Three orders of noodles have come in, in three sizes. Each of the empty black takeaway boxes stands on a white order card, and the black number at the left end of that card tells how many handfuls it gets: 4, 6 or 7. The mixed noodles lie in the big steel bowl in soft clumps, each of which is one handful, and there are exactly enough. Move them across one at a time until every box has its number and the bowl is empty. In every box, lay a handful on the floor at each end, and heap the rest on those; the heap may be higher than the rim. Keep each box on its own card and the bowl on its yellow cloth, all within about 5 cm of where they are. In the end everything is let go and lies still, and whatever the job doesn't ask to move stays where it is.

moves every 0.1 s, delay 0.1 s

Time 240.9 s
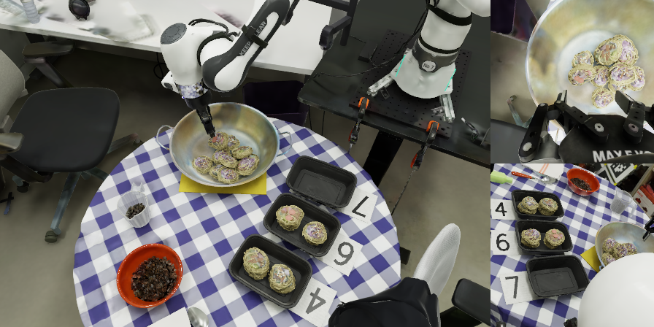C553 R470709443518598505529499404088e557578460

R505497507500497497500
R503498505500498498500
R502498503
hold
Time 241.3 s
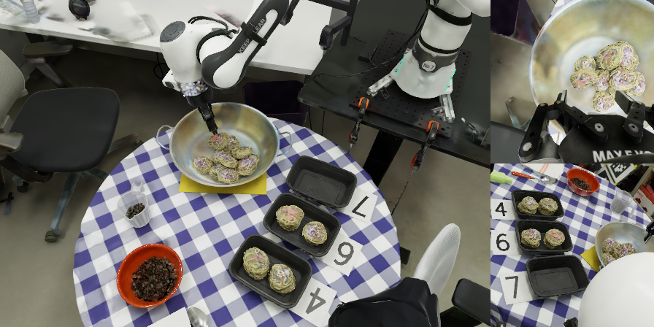C553 R471708445520598505531499405088e557578461

hold
hold
hold
R499499501
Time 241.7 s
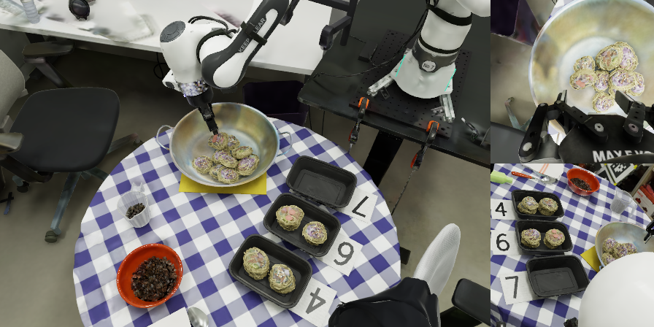C553 R472708445520598505531498405088e557577461

R499499502
hold
hold
hold
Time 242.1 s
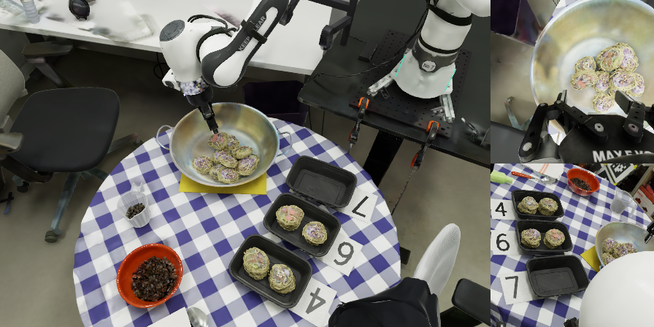C553 R472708445520598505532498405088e557577462

hold
hold
hold
hold
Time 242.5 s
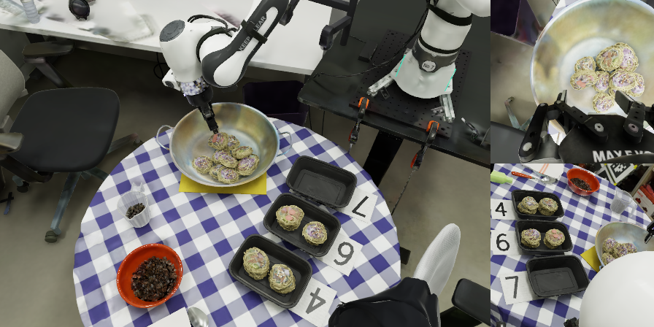C553 R472708445520598505532498405088e557577462

hold
R498503499503507500494
R498506499506515500494
R497508499508520499495
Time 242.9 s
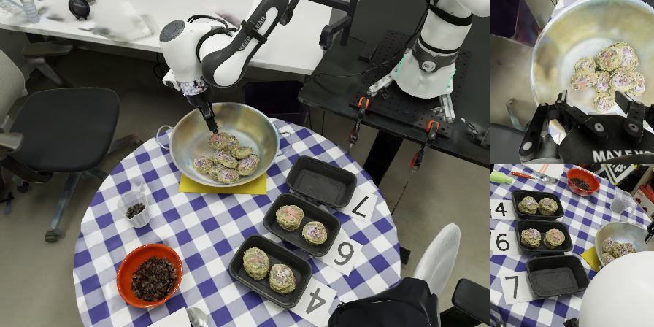C553 R472708445521598505526500403081e557578462

R495511499510523499500
R493514498510524500500
R492516497509525500500
R492517496509526500500
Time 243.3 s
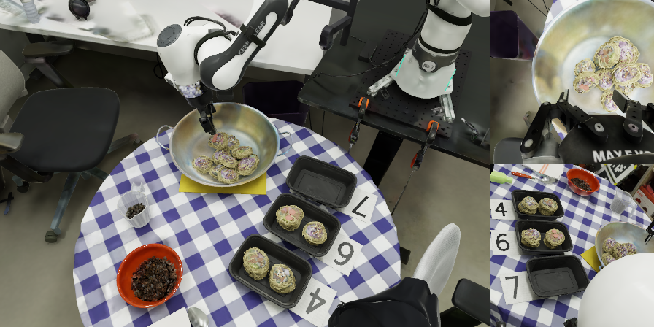C553 R473709446524597510502510401082e556580459

R492517496508526500500
R492517496508526500500
R493517496508526500500
R493516496508526500500
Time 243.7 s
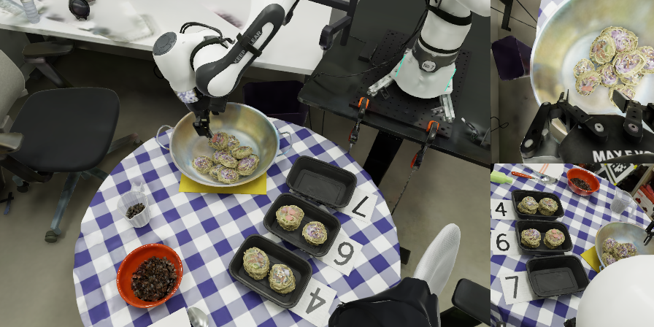C553 R473711446527595512479518404082e555584457

R493516495508525500500
R494516495508525500500
R494516495509525500500
R495516495509525500500
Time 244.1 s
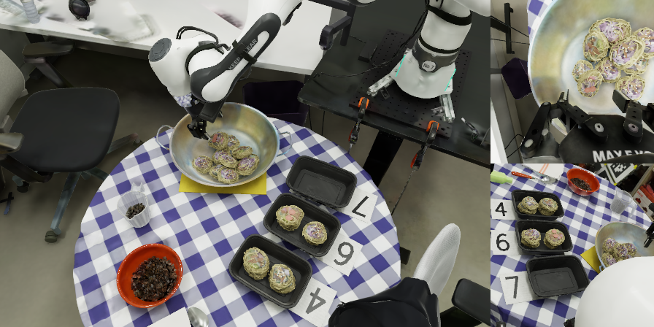C553 R473714446532594513453528416082e554591455

R495517495508525500500
R496518495507524500500
R497520495507522500500
R499525496505515500500
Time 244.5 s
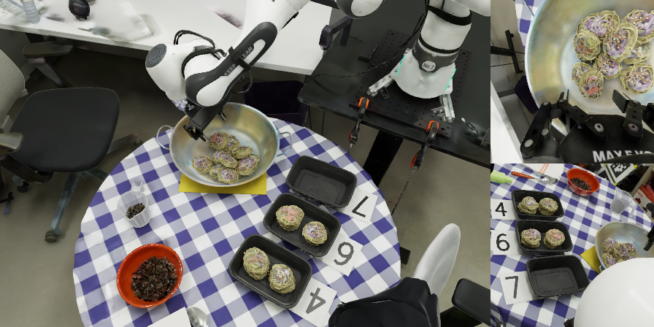C553 R474717447536593513436534431082e554596454

R501529496502508500500
R503531496501504501500
R503530497
R501527497
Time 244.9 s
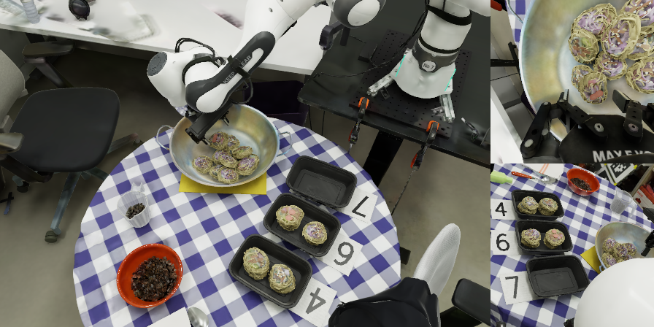C553 R477723448539591513430539440082e553601454

R498525497499500503500
R497522496498500503500
R497521496498500503500
R496517496498500503500
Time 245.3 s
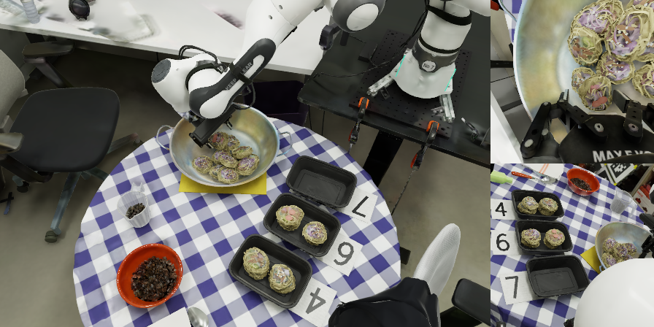C553 R478728448539591513430539440082e553603454

R495515496498500503500
R494512496498500504500
R493511496498500504500
R493510496498499503500
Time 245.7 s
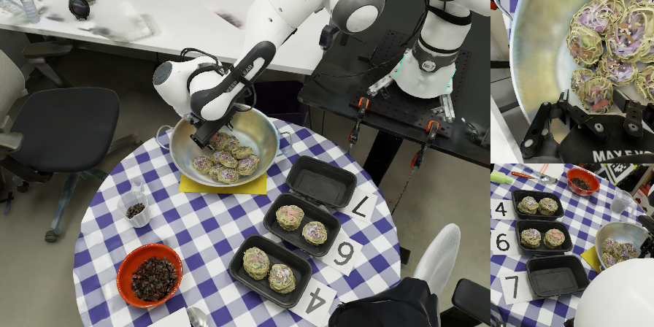C553 R478729448539591513430539440082e553604454

R494510497499499503500
R495509497
R496507498
R498503498
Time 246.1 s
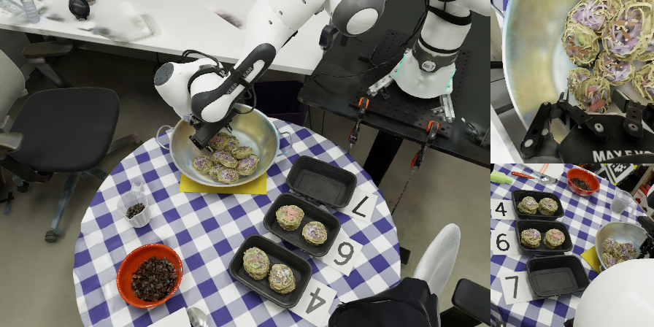C553 R478732447537592513429537440082e553605453

R498501499
R498499500
R498498501
hold
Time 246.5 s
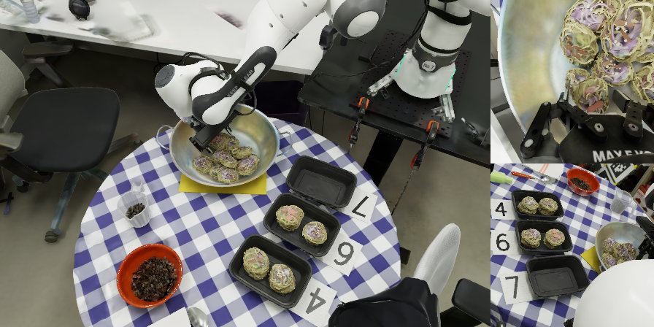C553 R477732447536592513429536439082e553605452

hold
R501500500499501499460
R502500500499501499460
R502500500499501499460
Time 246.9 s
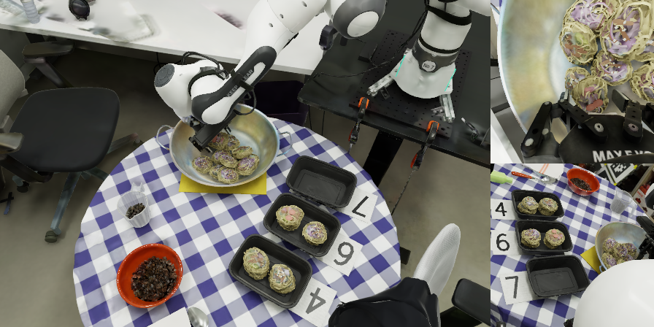C553 R477732447536592513429536439069e553606452

R501500500500501499460
R501500500500500499460
R502500499500500499460
R502499499500500499460
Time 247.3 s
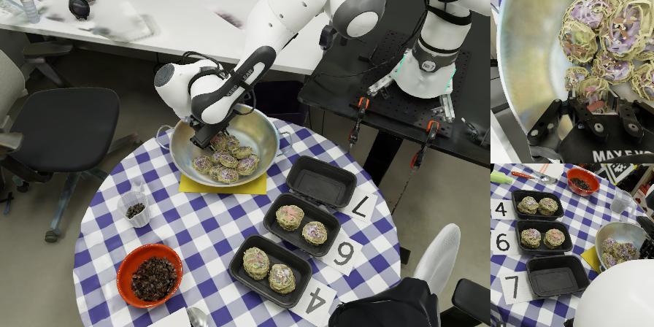C553 R477732447536592513429536439056e553606453

R502499499500500499460
R502499499
R502499499
hold
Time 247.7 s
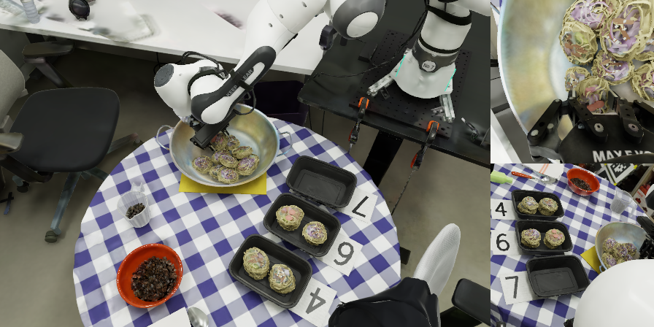C553 R477732447537592513429536439056e553606453

hold
R499496499
R497492499
R492477497499499501490
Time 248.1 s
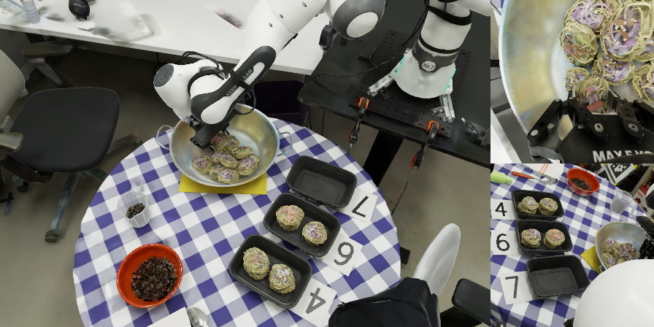C553 R477731447537592512429537439056e553605453

R487464496499498503490
R486450496496494507490
R489440497494489511490
R496435499492486515490
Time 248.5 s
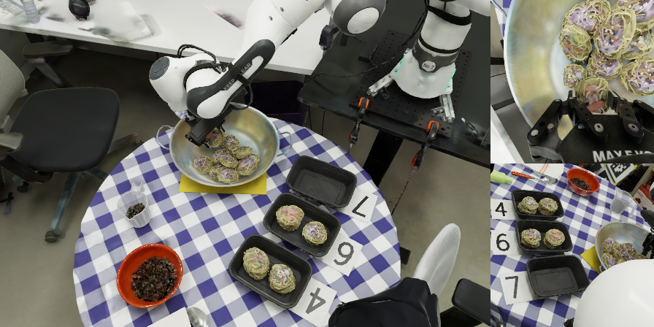C553 R472724445533594511430532436056e554601453

R505433501492484517490
R514433502492483517490
R520433503492482517490
R523450504495487512490
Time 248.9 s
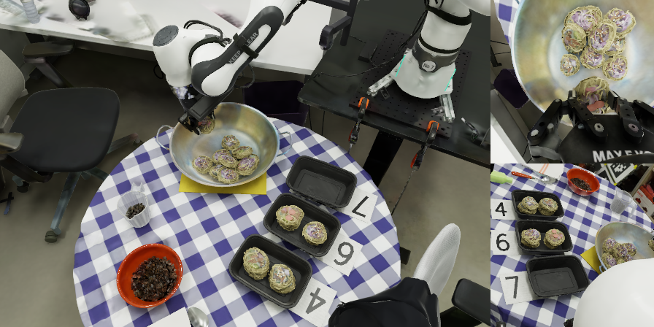C553 R466706444514599505438512423056e558580454

R524467505498492508490
R521483504500496505490
R516493504501497504490
R511497504501498503490
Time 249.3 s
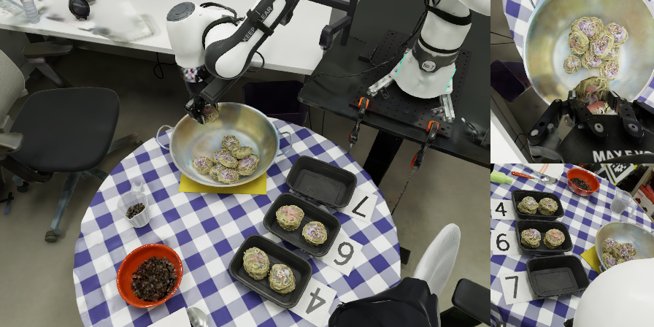C553 R470698444510599502441507419056e563567455

R508496504501498503490
R507496504
R509497504
R509501503
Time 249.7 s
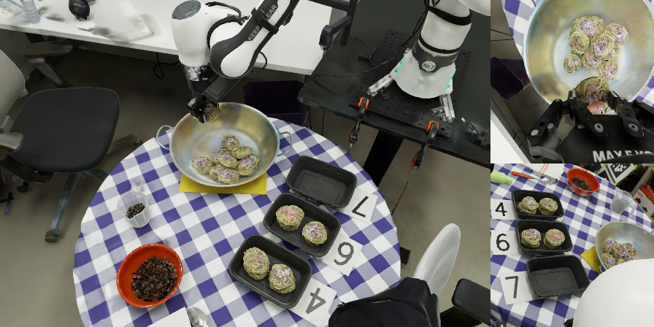C553 R470697445507600503443506418056e564565455

R506503503
R503504502
R500503501
R498502501
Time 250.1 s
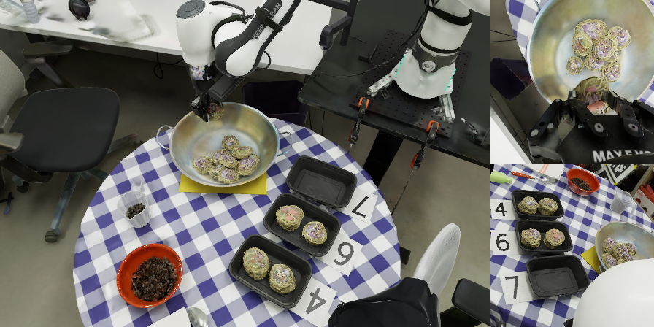C553 R473697445507600503443507418056e565564455

R497501500
R497501500
R497501500
R497501500
R497501500
R497501500
R497501500
R497501500
R498502500
R499502500
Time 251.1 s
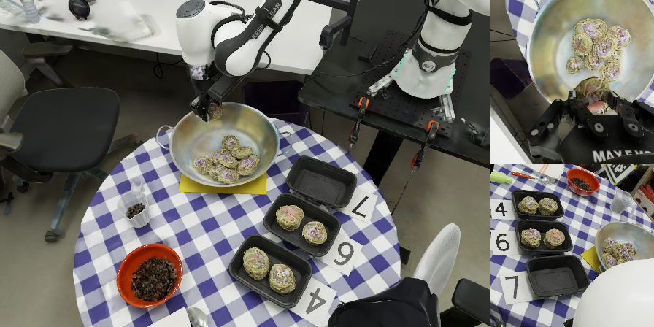C553 R472697445507600503443506418055e565564455

R500503500
hold
hold
hold
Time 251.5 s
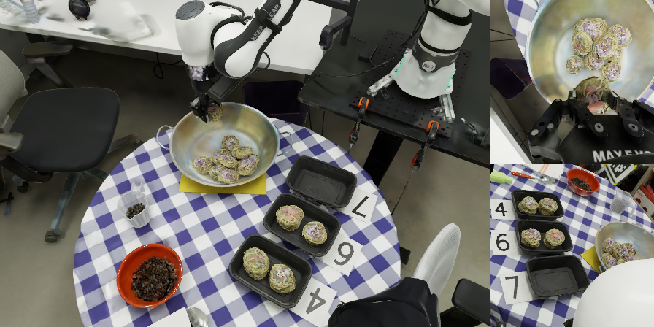C553 R472698445507600503443507418055e565564455

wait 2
R511499489
R521500478
R525500474500500501490
R532500469
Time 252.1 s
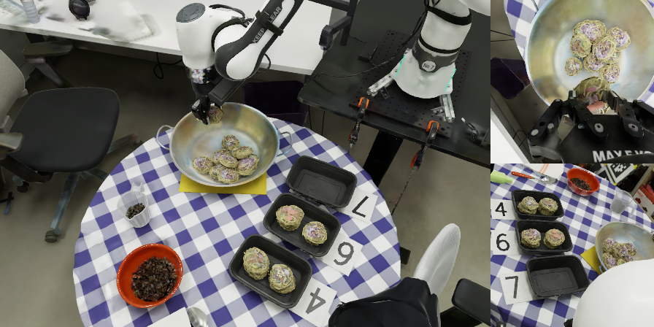C553 R474699441508600504444507417055e565564453

R536498467499501502490
R540495467498501502490
R534493475498502502490
R535492475497502502490
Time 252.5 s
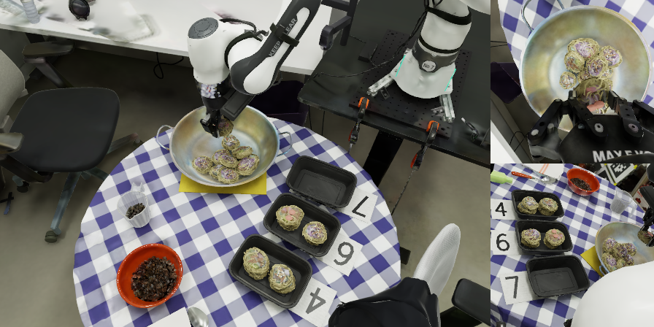C553 R482700431507600504445507417055e568562449

R536493472497502502490
R540494468497502502490
R535494472497502502490
R536494471497502502490
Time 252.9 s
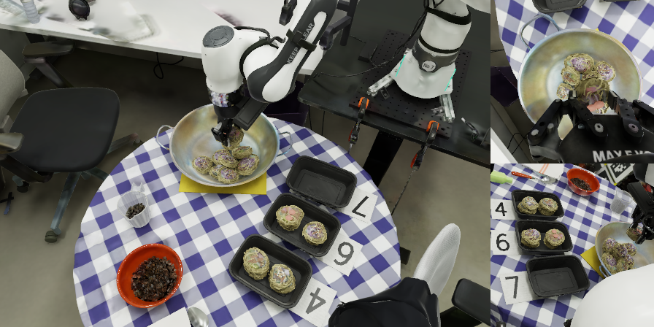C553 R490701422506600504446506416055e572559445

R537494470497502502490
R540494467496503502490
R535494473497503502490
R536494472497502502490
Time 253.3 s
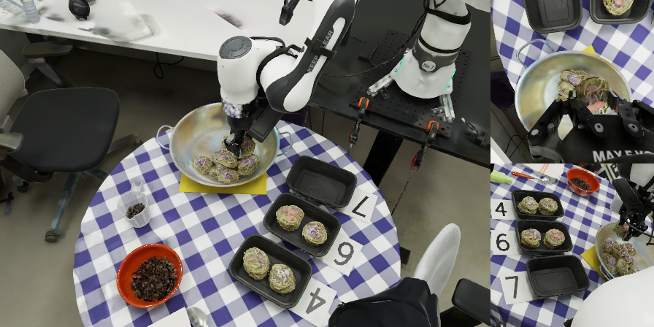C553 R497701415504600503446505416055e575557442

R537494471497502502490
R539494467496502502490
R534494473496502502490
R535494472496503502490
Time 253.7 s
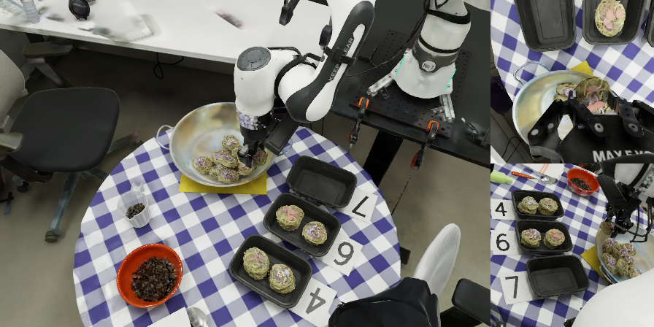C553 R505702405503600502446503416055e579555439

R536494472497503502490
R539494468497503501490
R534494474497502501490
R535494473497502501490
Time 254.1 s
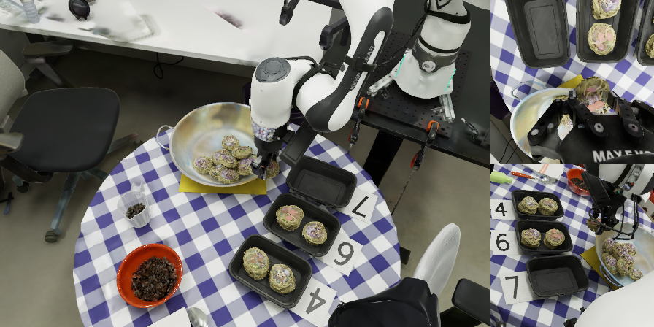C553 R514702395502600501446502416055e583554435

R535494472496502502490
R538494469496502502490
R533494475496502501490
R535495474497503501490
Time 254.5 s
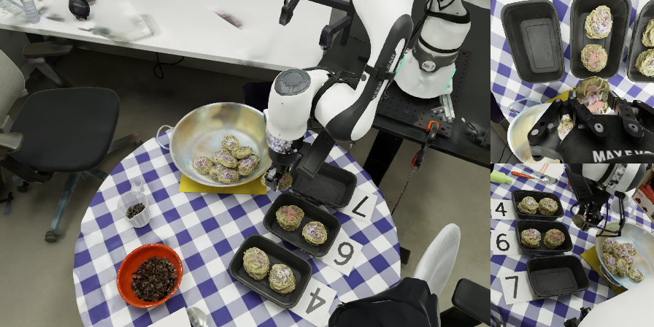C553 R522703386500600500447500415055e587553431

R535496473497503501490
R538497470497503501490
R532496476497502501490
R532502475497502501490
